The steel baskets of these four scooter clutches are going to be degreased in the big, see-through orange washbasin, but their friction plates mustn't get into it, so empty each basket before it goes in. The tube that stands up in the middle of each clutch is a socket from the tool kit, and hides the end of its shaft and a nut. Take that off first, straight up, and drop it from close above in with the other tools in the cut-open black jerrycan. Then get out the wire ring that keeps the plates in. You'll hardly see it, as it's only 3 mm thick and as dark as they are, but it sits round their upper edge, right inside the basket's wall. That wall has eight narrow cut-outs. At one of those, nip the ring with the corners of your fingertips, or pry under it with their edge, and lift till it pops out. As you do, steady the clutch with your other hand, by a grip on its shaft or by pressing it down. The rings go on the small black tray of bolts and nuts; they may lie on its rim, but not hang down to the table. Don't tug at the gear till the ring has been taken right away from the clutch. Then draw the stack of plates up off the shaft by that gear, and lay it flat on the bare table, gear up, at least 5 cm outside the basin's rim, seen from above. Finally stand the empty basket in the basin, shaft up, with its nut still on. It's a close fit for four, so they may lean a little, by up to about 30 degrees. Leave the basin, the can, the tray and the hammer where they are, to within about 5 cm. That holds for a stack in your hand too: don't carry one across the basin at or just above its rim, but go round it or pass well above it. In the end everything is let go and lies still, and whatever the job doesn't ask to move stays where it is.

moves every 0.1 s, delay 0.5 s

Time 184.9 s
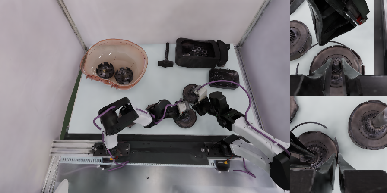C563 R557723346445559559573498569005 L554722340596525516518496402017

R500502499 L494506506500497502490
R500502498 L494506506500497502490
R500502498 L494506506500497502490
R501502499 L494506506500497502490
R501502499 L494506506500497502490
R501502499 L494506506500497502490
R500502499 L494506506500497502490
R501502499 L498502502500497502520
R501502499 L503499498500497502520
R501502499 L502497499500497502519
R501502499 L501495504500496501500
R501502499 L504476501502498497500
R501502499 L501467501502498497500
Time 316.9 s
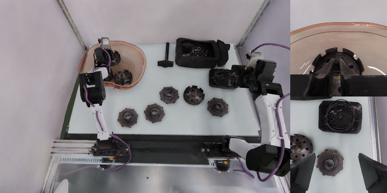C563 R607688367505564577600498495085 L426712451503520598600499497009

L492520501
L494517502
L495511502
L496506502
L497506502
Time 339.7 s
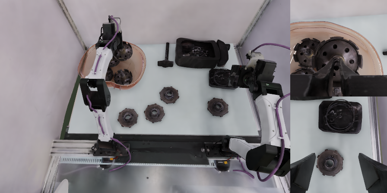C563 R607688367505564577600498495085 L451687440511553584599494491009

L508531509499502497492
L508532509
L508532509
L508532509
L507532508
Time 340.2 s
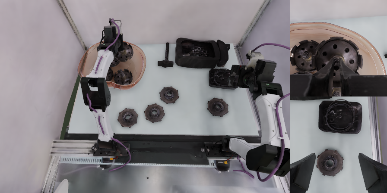C563 R607688367505564577600498495085 L452691442512550586599493490009

L507530508
L507530507
L507529507
L507528507
L507526506
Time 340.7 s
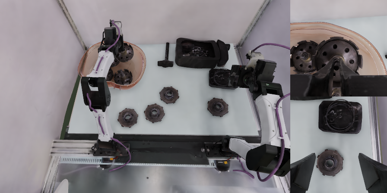C563 R607688367505564577600498495085 L452692443512550586599493490009

L506518505
L504504504
L502489506505500499492
L501479507508500500492
L499478507508500500492
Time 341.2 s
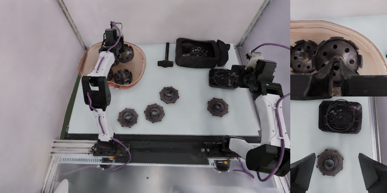C563 R607688367505564577600498495085 L452697443513551585599492490009

L499479507508500500492
L499480506507500500492
L499481506506500500492
L499482505506500500492
L499482505506500500492
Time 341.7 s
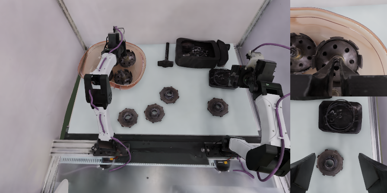C563 R607688367505564577600498495085 L454706443514556582599490490009

L500482505506500500492
L500485506506500500492
L499488507507500500492
L498495508508499500492
L498502510508499499492
L499510508507499500492
L499516506505499500492
L499519505503500500492
L498519505502499500492
L498517505
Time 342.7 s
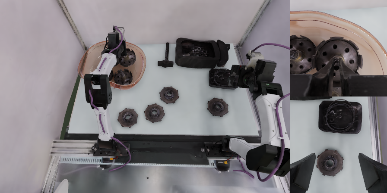C563 R607688367505564577600498495085 L454705444514553583599490489009

L498519505500499501492
L498521504498499501492
L498524504497499501492
L497526504496499501492
L498527503495499501492
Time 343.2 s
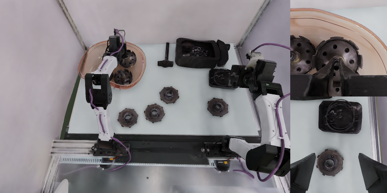C563 R607688367505564577600498495085 L454709444515552584599490488009

L498529503494499501492
L498532503494499501492
L498532503494499501492
L498532503494499501492
L498531503494499501492
L497531503494499501492
L497529503494499501492
L497523502495499501492
L495522499495499501491
L495522497495499501491
L495521495495499501491
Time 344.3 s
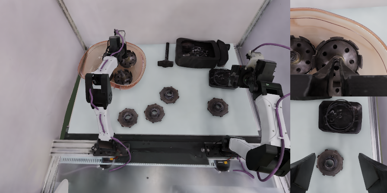C563 R607688367505564577600498495085 L455710444515552584599490488009

L495521495494499501491
L495520494494499501491
L495520494494499501491
L495519494494499501491
L495519494494499501491
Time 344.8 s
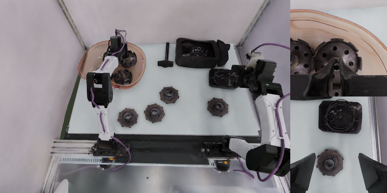C563 R607688367505564577600498495085 L456711446516551584599490487009

L495519494494499501491
L495518494494499501491
L495518494494499501491
L495518494494499501491
L495517494494499501491
L495517493494499501491
L495517493494499501491
L495517493494498501491
L495517493494498501491
L495517493494499501491
L495517493494498501491
L496513493497499501491
L498510493499499501491
L501502494504499500491
L503494493508500500491
L504491492508500500491
L505487493508500500491
L505488493505500500491
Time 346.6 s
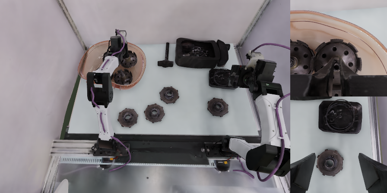C563 R607688367505564577600498495085 L456711447517550585599489487009

L504488494504500500491
L504490494
L504492493
L504496492501500500491
L504499491
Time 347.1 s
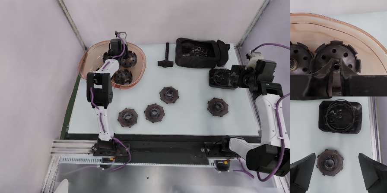C563 R607688367505564577600498495085 L456711447517544588598490486010

L504500491499500501491
L504503491
L504506490497500501491
L504509489497500501491
L504510489496500501491
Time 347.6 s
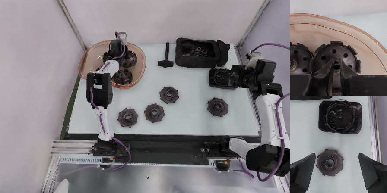C563 R607688367505564577600498495085 L456711447517542589598490486010

L503512488496500501491
L504512488496500501491
L504512488496500501491
L503512488495500501491
L503512488495500501491
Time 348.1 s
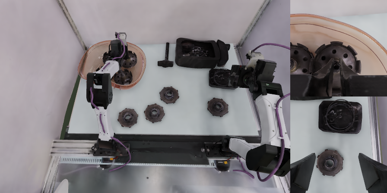C563 R607688367505564577600498495085 L456711447517541589598490486010

L504512488495500501491
L504512488495500501491
L503512488494500501491
L503512488494501501491
L503512489494501501491
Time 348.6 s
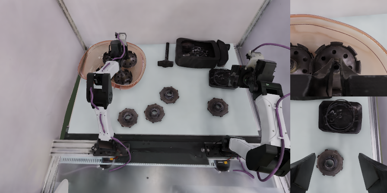C563 R607688367505564577600498495085 L456711447517540590598490486010

L503512489494501501491
L502511489494500500491
L501510490494500499491
L501510491494499498491
L499508492494499498491
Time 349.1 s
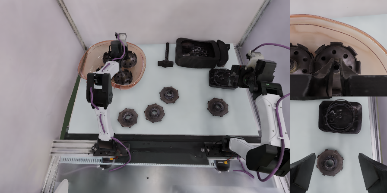C563 R607688367505564577600498495085 L457711447517540590599491485010

L498507493494499498490
L497506494495498498490
L497505495496498498490
L497504495496498498490
L497505495496499499490
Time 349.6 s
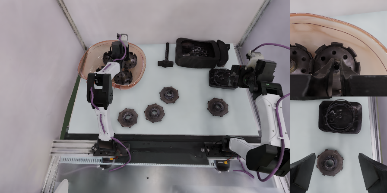C563 R607688367505564577600498495085 L458712446518540590598493484010

L498505495496499499490
L498504496497499499490
L498505496497499500490
L498504496
L498505497
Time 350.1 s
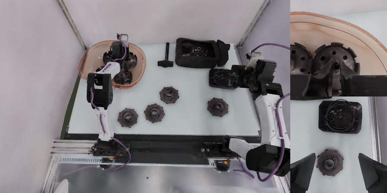C563 R607688367505564577600498495085 L458712445518541590598492484010

L498505496
L498504497
L498505497
L498506495499500501490
L498507494502500501490
L498510491505500501490
L498512491508500501490
L499513494507500502490
L499515495507500502490
L499515496508501504491
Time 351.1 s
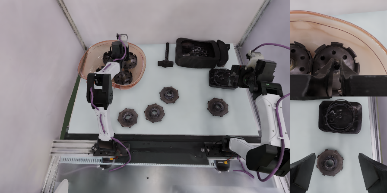C563 R607688367505564577600498495085 L458712445518541590598491485010

L501512497508502505491
L503510498508503506491
L503512499507503506491
L504512499506503507491
L504513499504503507492
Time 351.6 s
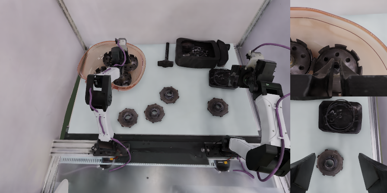C563 R607688367505564577600498495085 L457714441516533593598489487009

L504513499503503507492
L504513500502503507492
L504514499501503507492
L504515499500503508492
L504515499500503508492
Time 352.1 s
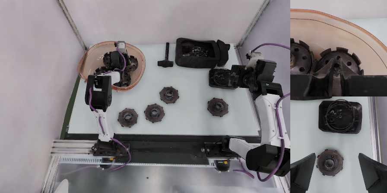C563 R607688367505564577600498495085 L457713440516526595598488487009

L504515499500503508492
L504515500500503507492
L504515500500503507492
L504515500500503508492
L504514500500503508492
L504514500500503508492
L504514500501503507492
L504514500501503507492
L504514500501503507492
L504515500500503508492
L503512500500502506492
L502509500499502504492
L501506500499501502492
L501502501499500500492
L501502501499501501524
L502502501500501502524
L504500502501502504521
L508483510509504504500
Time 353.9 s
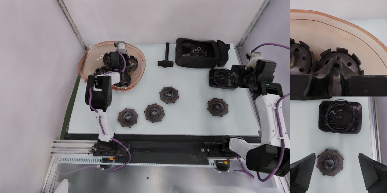C563 R607688367505564577600498495085 L457713440516524596598488487009

L509482510510505505500
L509482510510505505500
L509482510510505505500
L509471510509505505500
L508460510509504504500
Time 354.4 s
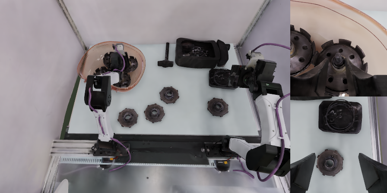C563 R607688367505564577600498495085 L454719437513533593598483492032

L506450510509503503500
L505439509509502501500
L505438507511502500500
L504441506512501499500
L503446499511501499500
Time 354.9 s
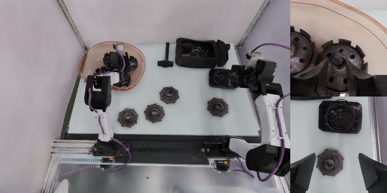C563 R607688367505564577600498495085 L454719437514534593598486490032

L502449494510501500500
L501444486510501500500
L499439480510501499500
L498443473509501500507
L497448471507501500507
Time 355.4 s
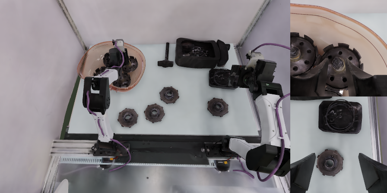C563 R607688367505564577600498495085 L454711437514535593599488490032

L497460467505500501519
L495467464504499501515
L493474462504498502528
L491476461504498502519
L490476461504497503525
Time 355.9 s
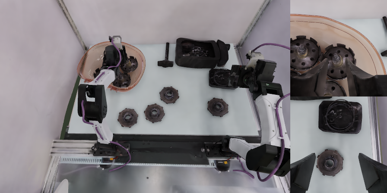C563 R607688367505564577600498495085 L454696429514531594599488489035

L489476461504497503513
L488476462504496503513
L488478462504496503505
L491483476504497502500
L491486479503497502500
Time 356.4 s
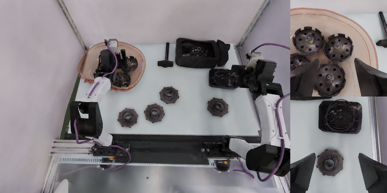C563 R607688367505564577600498495085 L451688413512533593599490491071

L492488482503497502500
L492490481502497502500
L493488486504498502500
L494486490505498501500
L495489492504499501500
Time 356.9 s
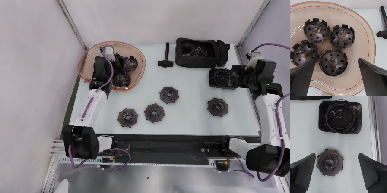C563 R607688367505564577600498495085 L448682397508534594600493494085

L495490493504498501500
L495488495505498501500
L495488496505498501500
L496488498505499501500
L496488499505499500500
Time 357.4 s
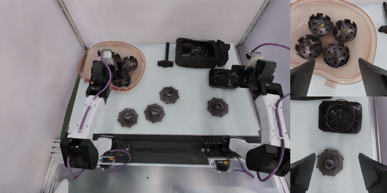C563 R607688367505564577600498495085 L446681389505536593600495496085

L496488498505499500500
L496488500505499500500
L497489502506499500500
L498490505506499500500
L498490506506499500500
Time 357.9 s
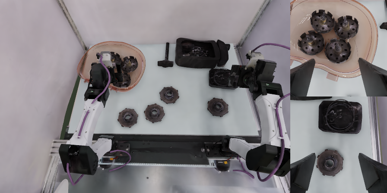C563 R607688367505564577600498495085 L445680385504537593600497497085

L498489507506499500500
L499488507506499500500
L499488507506500500500
L499488507506500500500
L500490506505500500500
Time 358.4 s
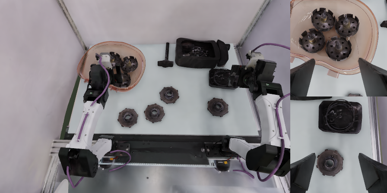C563 R607688367505564577600498495085 L444680383503538593600497498085

L501493504504500500500
L501496502
hold
hold
L501502499
L501502499
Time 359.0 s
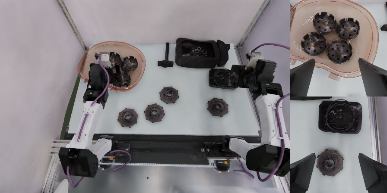C563 R607688367505564577600498495085 L444678384503534594600497498085

L501502499
L501502499
L501502499
hold
hold
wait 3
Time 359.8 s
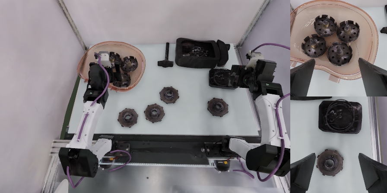C563 R607688367505564577600498495085 L444677385502532595600497499085

hold
hold
hold
hold
hold
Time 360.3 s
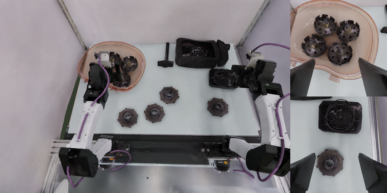C563 R607688367505564577600498495085 L444677385502532595600497499085

hold
hold
hold
hold
hold
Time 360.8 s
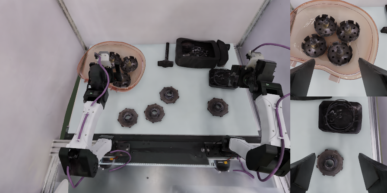C563 R607688367505564577600498495085 L444677385502532595600497499085

done
